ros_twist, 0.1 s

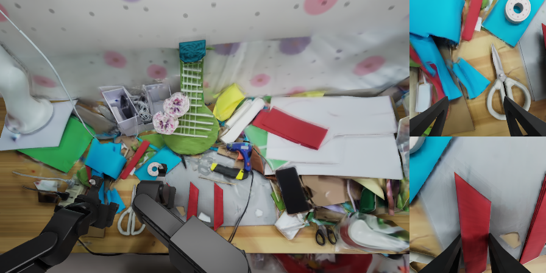R 521 45 25, 0 -8 -100, -7 -99 8, 32. L 498 218 100, 40 -9 -91, -24 -97 0, 69. Camera 384 -88 836, 43 -1 -90, 0 -100 1

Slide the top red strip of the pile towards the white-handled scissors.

right_twist: {linear: {x: 0.014, y: -0.103, z: 0.000}, angular: {x: 0.00, y: 0.00, z: 0.00}}
right_gripper: {position: 0.026}
left_twist: {linear: {x: 0.000, y: 0.000, z: 0.000}, angular: {x: 0.00, y: 0.00, z: 0.00}}
left_gripper: {position: 0.070}
